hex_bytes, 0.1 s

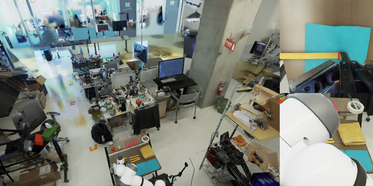R -230 2006 1049, 0 100 0, -32 0 95, 0. Camera 2040, 0 57 82, 100 0 0

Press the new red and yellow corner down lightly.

800800800800800800FFB
